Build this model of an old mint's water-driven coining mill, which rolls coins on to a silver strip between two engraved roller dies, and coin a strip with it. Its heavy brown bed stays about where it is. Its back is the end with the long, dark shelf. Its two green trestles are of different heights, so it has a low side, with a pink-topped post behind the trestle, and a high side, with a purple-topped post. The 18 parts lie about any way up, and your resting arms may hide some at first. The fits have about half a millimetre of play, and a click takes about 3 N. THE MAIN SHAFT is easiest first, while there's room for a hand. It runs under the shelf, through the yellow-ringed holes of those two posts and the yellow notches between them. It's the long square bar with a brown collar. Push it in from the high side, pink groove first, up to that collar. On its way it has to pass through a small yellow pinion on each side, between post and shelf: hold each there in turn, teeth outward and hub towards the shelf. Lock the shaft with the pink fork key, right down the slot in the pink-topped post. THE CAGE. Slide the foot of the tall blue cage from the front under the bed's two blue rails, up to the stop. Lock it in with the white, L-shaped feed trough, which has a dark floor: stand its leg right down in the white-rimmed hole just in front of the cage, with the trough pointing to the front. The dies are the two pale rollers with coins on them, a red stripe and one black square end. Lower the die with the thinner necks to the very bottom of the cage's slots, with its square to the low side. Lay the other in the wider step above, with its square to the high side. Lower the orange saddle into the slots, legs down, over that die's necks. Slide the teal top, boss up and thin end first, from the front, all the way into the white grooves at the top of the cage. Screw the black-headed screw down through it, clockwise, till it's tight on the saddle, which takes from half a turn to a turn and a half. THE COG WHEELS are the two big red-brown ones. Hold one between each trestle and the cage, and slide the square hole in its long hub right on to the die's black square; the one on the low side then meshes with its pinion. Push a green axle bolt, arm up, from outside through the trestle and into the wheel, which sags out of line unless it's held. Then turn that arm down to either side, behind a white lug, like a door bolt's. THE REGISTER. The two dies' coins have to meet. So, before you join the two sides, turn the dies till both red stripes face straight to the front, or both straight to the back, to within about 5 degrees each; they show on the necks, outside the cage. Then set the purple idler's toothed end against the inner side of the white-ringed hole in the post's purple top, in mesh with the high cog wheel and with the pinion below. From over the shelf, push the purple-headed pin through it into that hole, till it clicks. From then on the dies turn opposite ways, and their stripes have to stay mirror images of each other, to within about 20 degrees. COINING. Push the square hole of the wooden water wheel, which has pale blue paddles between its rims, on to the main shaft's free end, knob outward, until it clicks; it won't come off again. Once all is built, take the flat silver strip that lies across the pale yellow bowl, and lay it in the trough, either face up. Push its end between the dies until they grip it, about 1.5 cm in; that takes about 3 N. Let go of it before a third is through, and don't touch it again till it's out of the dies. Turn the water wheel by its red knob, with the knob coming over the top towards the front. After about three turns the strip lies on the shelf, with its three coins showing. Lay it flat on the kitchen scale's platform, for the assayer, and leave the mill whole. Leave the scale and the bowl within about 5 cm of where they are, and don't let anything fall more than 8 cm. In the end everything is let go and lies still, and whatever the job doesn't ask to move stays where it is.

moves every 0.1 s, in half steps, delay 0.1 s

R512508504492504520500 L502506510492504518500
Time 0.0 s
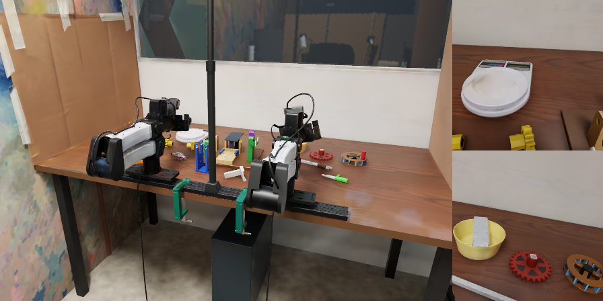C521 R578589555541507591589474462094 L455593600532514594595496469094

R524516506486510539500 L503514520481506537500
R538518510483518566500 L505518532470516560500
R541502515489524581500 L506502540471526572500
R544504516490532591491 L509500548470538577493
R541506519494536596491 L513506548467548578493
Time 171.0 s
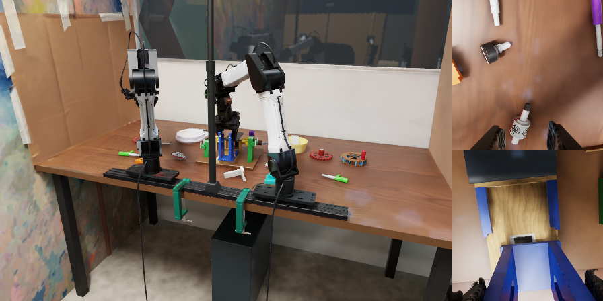C521 R507611583511597522594497465054 L421589599494597524529479593029

R492494507
R492494507
R494496506
R494494506
R494496506
R494496506
R496496506
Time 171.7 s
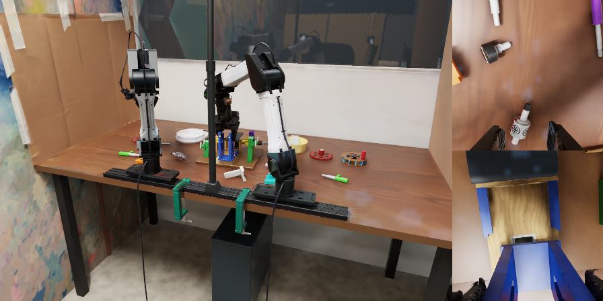C521 R506611583512597522594497465054 L421589599494597524529479593029

R495496504
R497496503
R497496503
R497496503
R497496503
R497496503
R498496501
R498496501
R500496500
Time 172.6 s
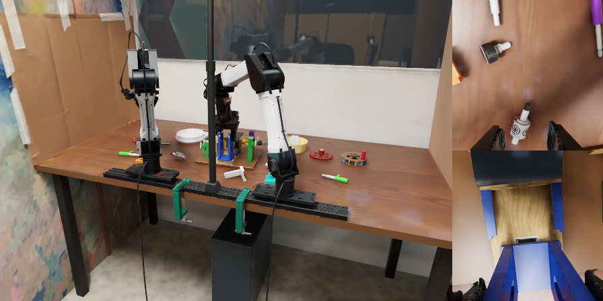C521 R506611584511597523594497465054 L421589599494597524529479593029

R500496500
R500496500
R500496500
R500496500
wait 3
R503500503
R503502509
R504502511
R505504513498498501490
R506508511
R505510509
R506508506
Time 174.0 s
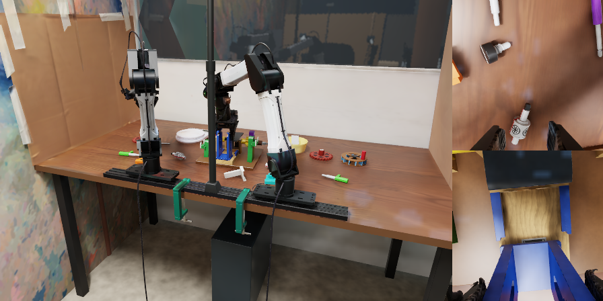C521 R504610585510597523594499466054 L421589599494597524529479593029

R506506506
R508506505
R508506505
R510506503
R507504502
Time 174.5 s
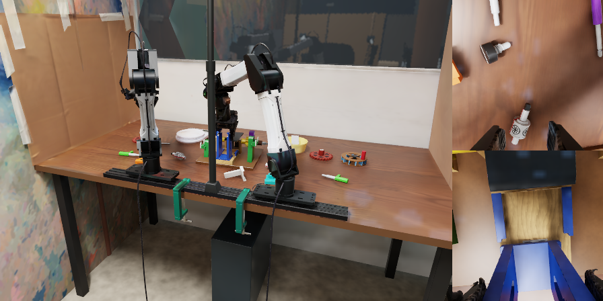C521 R505611585510597523594499466054 L421589599494597524529479593029

R504502501
hold
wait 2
R504502505
R507502508502502499490
R509502512
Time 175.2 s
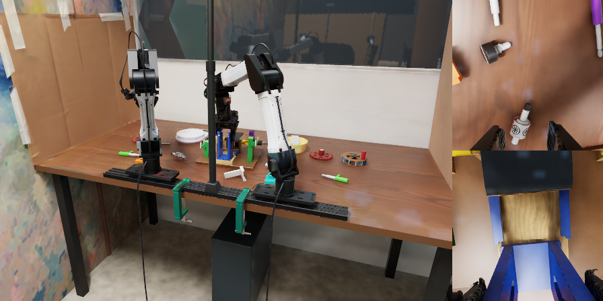C521 R505611586510597523594498466054 L421589599494597524529479593029

R509502514
R508502516
R507502519
R504502518
R503502514
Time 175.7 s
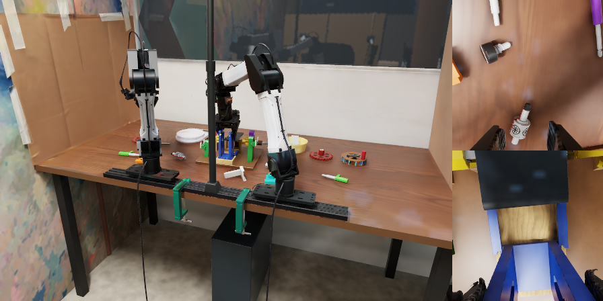C521 R507611588510597523594499466054 L421589599494597524529479593029

R502502510
R502502506
R502502506
R502502506
R502502506
R501502504
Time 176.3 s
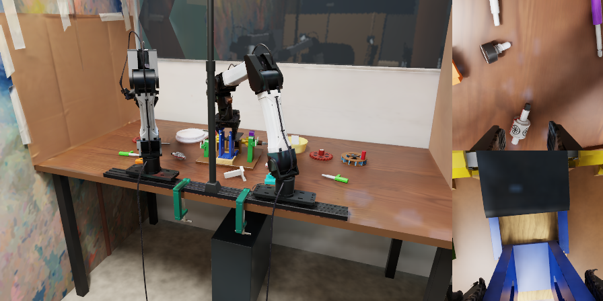C521 R507611589510597523594499466054 L421589599494597524529479593029

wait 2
R505500513
R509500524504502499490
R509498531506502498490
R508496529508502497490
R508496529508502497490
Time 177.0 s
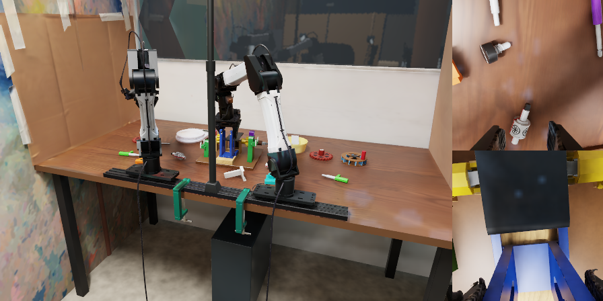C521 R508611592510597524594499465054 L421589599494597524529479593029

R508494529508502497490
R506494523508502497490
R506494521506500498490
R506494523
R506494523
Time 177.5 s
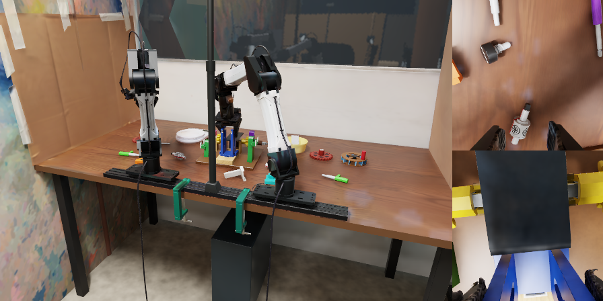C521 R509611596511596525594498465054 L421589599494597524529479593029

R506494521
R504492522
R503492520
R504492518
R504492518506502500490
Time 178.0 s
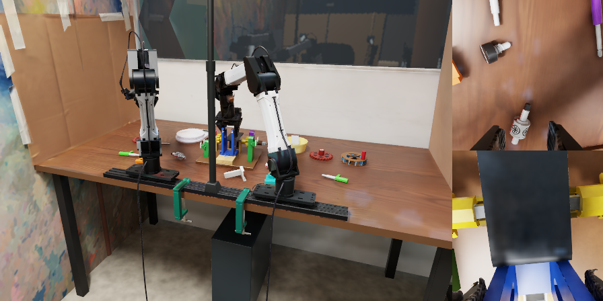C521 R509611598511596524594498466054 L421589599494597524529479593029

R504492518506502500490
R504492518506502500490
R504492518506502500490
R504492518506502500490
R504492518506502500490
R504492518506502500490
R504492518506502500490
R504492518506502500490
R504492518506502500490
R504492518506502500490
R504492518506502500490
R502496510504500501490 L528508483498522501500
R499498503502500499490 L556516467497544503500
R499498503502500499516 L586528443496572506500
R499498503502500499516 L600538430493590509500
R496476499503500501514 L603542425491600510500
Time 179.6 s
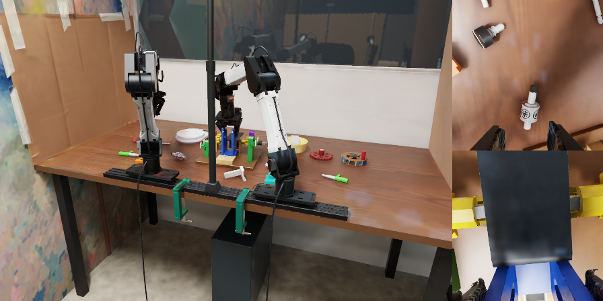C521 R509611598511596524594498466062 L431590595498596526551479583029

R493454492 L598544429491604512500
R495428485 L590542431493604511500
R494414479 L587542435496604512500
R501406468505494507500 L583540436496604512500
R507398459507490512500 L579538437498604511500
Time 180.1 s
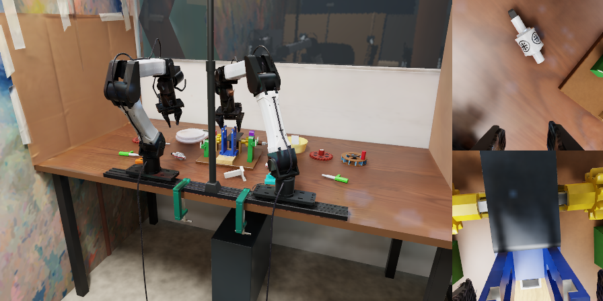C521 R510604597512597522594496466069 L452596581509597523594484529029

R529416445511478524500 L578538440500602511506
R548438432515468535500 L578538440500602511506
R581482411518460538500 L580540439500602513500
R591514399520452537500 L579542437500604513500
R590534391529448532500 L582548432501604515500
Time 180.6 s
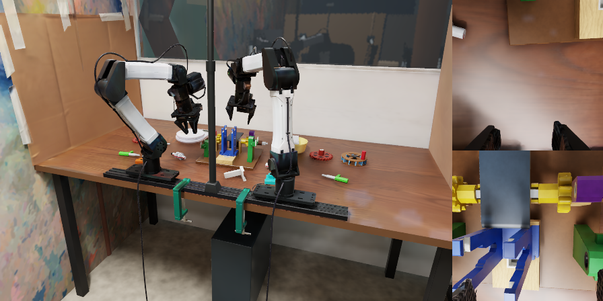C521 R521594589493593535596516477069 L472600570519597516591489460035

R582538392538448529500 L585548429503604514500
R574536392547452519500 L592554424505604513500
R565534398553456511500 L596556425507602512500
R543528414548462504500 L592568431506590511500
R525526429540468498500 L589574440507580508500
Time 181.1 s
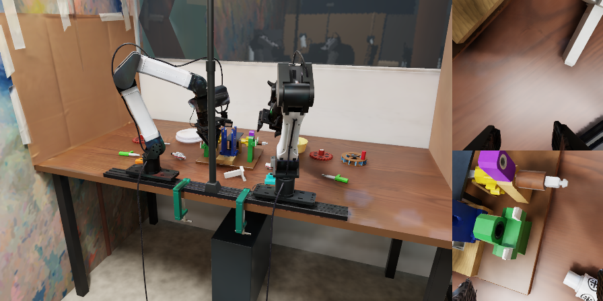C521 R547600572477576560596529500069 L493611555519598506544496410035

R494516455525472499500 L565570462504556505500
R479512471514476503500 L541566479504536505500
R472508482506482506500 L518540491501520504500
R477510483502488506500 L498526494500512506500
R479510482500490506500 L492516495499506504500
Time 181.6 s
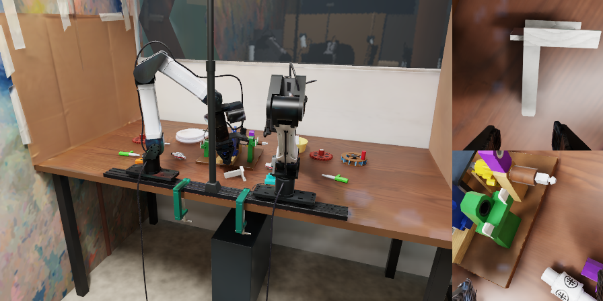C521 R551602567473568568596525513069 L505622549519598503517500401035

R479510484500492506500 L492514495499504504500
R483508487500494506500 L490514495499504504500
R488504491 L490514495499504504500
R494502496 L490514495499504504500
L490512497
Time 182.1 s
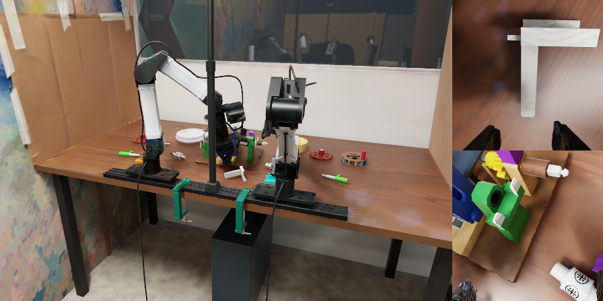C521 R548603565469567568595528516069 L505623549519598503515500401035

L493506498
hold
hold
hold
L500524500
L501542502
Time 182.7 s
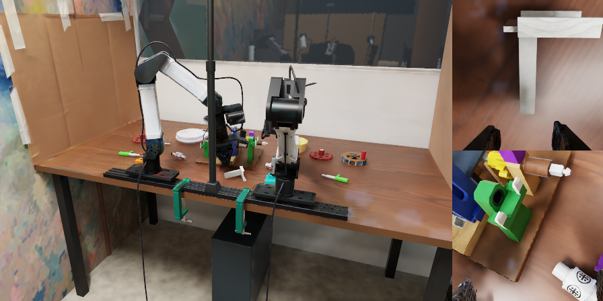C521 R548603565468567567595528517069 L505624549518598503514500401035

L494548502
L494542502
L501532502
L503526503
L501522502
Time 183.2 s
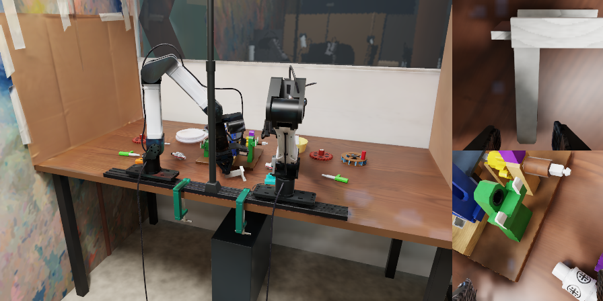C521 R548603565468567567595528517069 L505633549518598503514500401035

L501518502
L503516503
L508516504499498498500
L508516504
L503512503
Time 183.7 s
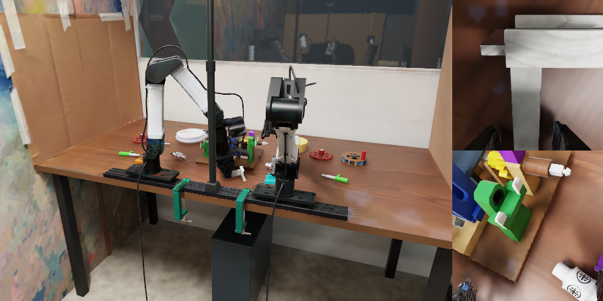C521 R548603565468567567595528517069 L506637549519598503514500401035

L501506502
L500504500
L500504500
L501506502
L501504502
L501504502
L501504502
L501504502
L500504500
L500504500
L501504502
L501504502
L501504502
L501504502500498500474
L500506500500498500474
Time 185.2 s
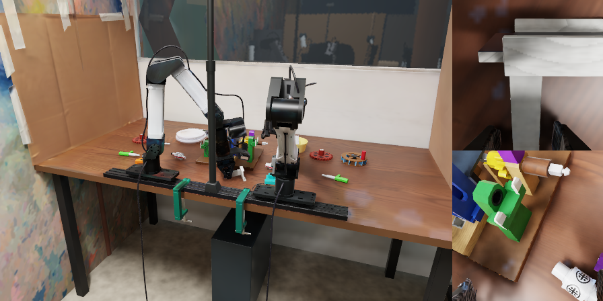C521 R548603565469567567595528516069 L507637549520598503514501401028

L497506499498498501489
L496506499
L496506499
L497504497
L497504497499500503488
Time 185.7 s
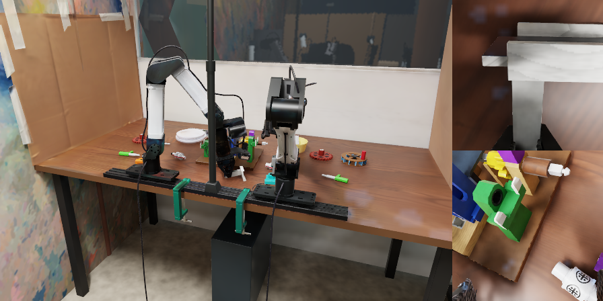C521 R548603565469567567595528516069 L507637550520598504514501401012

L497504497499500503488
L497504497498500501489
L497504499498500501489
L497504497499500503489
L497504497
L497504497
L497504499
L497504499
L497504499
L497504499
L497504497
L497504497
L497504499
L497504499
L497504499
L497504497
L497504497
R484470497496500499500 L496478499
R470442494491500499500 L496450499
R454392502494502496500 L503406508495496491490
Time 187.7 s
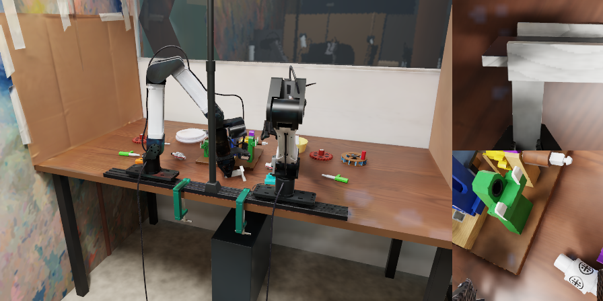C521 R546604563468570563594530515069 L506637549518598503514501401012

R452354513502504493500 L521368518494492472490
R449346512504508492500 L552338543492482437490
R452350509502512495500 L560328559489478417490
R452356509501516496500 L546338568490480408490
R454360508503518497500 L528356564493486409490
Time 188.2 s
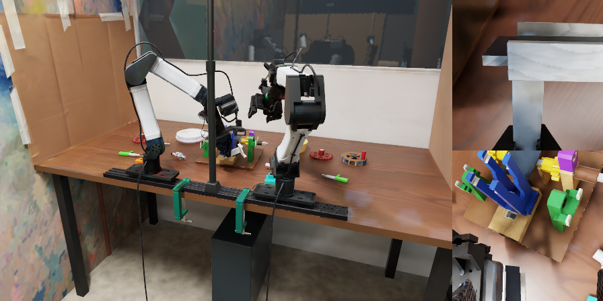C521 R533578560467574558594528518069 L508614556542591501524490404012

R453366513506518498500 L515368558502496412490
R455372512506520498500 L513366555510504411490
R456404525506520500500 L511370547521510418490
R458432536509520501500 L508380540527514428490
R473476544507518502500 L503404526527516446490
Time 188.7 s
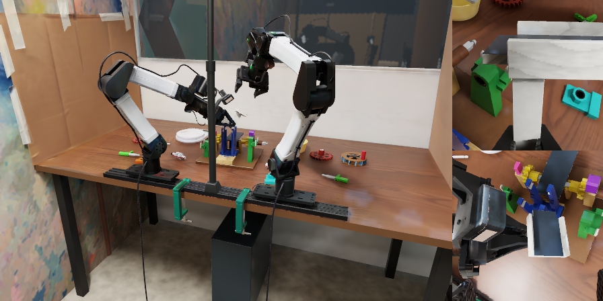C521 R521556561471576559596526514069 L513589573587548511522482404012

R483500547506516500500 L500422519524516460490
R491498535507512502500 L497448503517512477490
R496502518504506499500 L497468497510510488490
R499504509 L496480495506506494490
R496502508 L496480499506502494490
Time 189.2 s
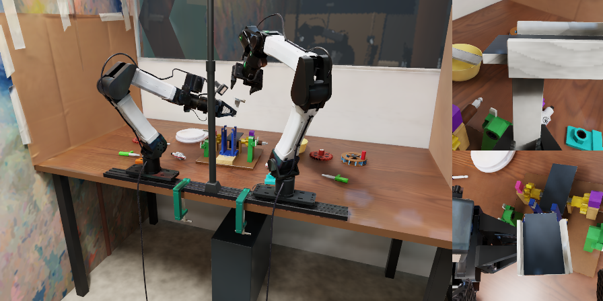C521 R518555567474574562596527507069 L514580576596528508512487402012

R496502506 L496480501507500495490
R496502506 L495480504507498495490
R498502505 L495478504507498495490
R499502503 L497480503505500496490
R499502503 L499486503
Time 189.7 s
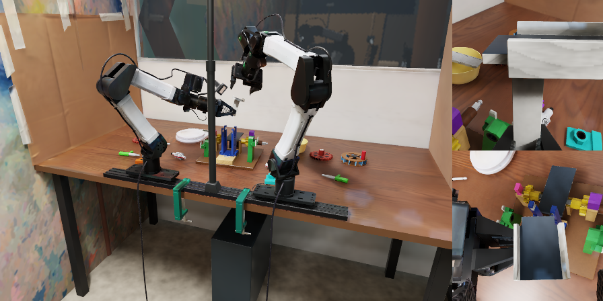C521 R518555567475574563596526507069 L514579576596527508511489401012

L501490502
L502490499
L503490501
L503490501
L503492501
L503492501
L503492501
L500496500
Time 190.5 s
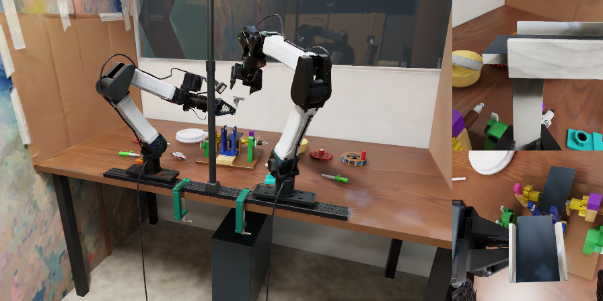C521 R518555567476574563596526507069 L514577576596526508511490401012

hold
hold
hold
R503502503500500506500
R505504507498500513500
R505504507497500516500
